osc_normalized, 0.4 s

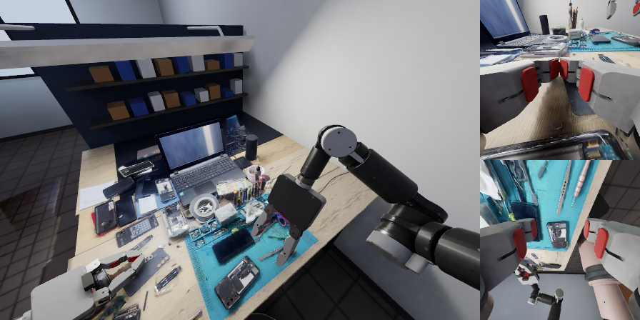R 334 -100 98, -26 34 -91, -81 -59 1, 104. L 340 364 23, 67 -68 -28, -73 -67 -12, 12. Base. Camera 77 1 691, 78 -1 -62, -2 -100 0

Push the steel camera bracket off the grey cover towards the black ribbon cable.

[0.001, 0.002, 0.000, 0.000, 0.000, 0.000, -1.00, 0.131, 0.026, 0.013, -0.016, 0.002, -0.003, 0.77, 0.000, 0.000, 0.000]
